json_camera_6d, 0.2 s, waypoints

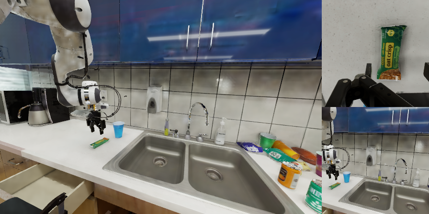R -439 178 704, -2 97 25, -94 -11 32, 79. Camera 598, 6 -98 -17
{"arm": {"position": [-0.439, 0.178, 0.704], "rotation": [-0.340, 0.231, -0.912, -0.940, -0.107, 0.324], "gripper": 0.079}}

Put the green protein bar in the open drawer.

{"arm": {"position": [-0.437, 0.231, 0.724], "rotation": [-0.342, 0.234, -0.910, -0.940, -0.109, 0.325], "gripper": 0.079}}
